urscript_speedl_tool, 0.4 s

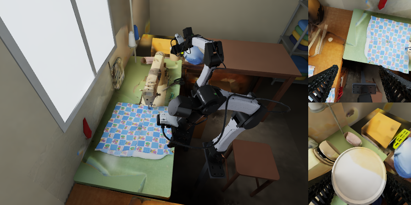R 170 746 1263, -46 69 56, 80 5 59, 83. L 65 636 407, -48 88 -1, -1 1 100, 94. Camera 964, 0 73 68, 100 0 0

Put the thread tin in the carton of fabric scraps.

speedl(in_tool([-0.072, 0.052, 0.090, -0.07, 0.00, 0.05]), a=5) # right
rq_move(140) # right
speedl(in_tool([0.000, 0.000, 0.000, 0.00, 0.00, 0.00]), a=5) # left
rq_move(0) # left
